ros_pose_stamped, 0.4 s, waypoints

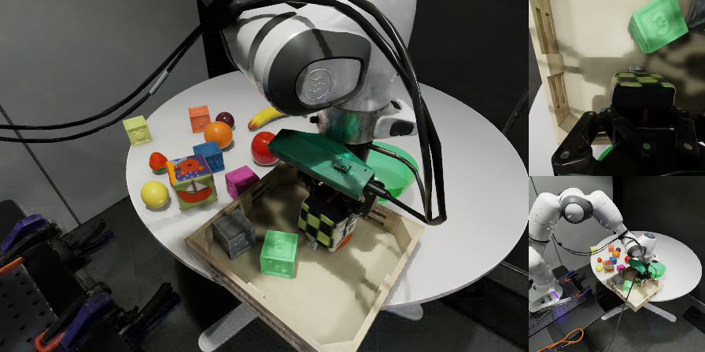R 548 -289 66, -2 2 -100, 5 100 1, 68. Camera 210 -436 461, 56 50 -66, 64 -77 -2
pose: {position: {x: 0.5481, y: -0.2886, z: 0.0662}, orientation: {x: -0.027, y: -1.000, z: -0.007, w: 0.010}}
gripper: {position: 0.0684}

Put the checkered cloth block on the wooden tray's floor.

pose: {position: {x: 0.5561, y: -0.2932, z: 0.0570}, orientation: {x: -0.027, y: -1.000, z: -0.002, w: -0.001}}
gripper: {position: 0.0285}
